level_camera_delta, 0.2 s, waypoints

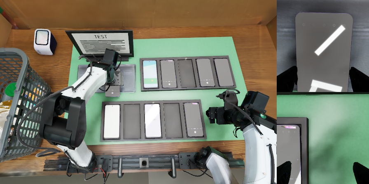R 359 697 145, -1 94 33, 100 0 3, 89. L -133 749 322, -3 97 25, 100 3 3, 75. Camera 791, 0 94 33, 100 0 0

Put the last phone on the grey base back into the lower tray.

R499500500500500498501 L521453482509501498489
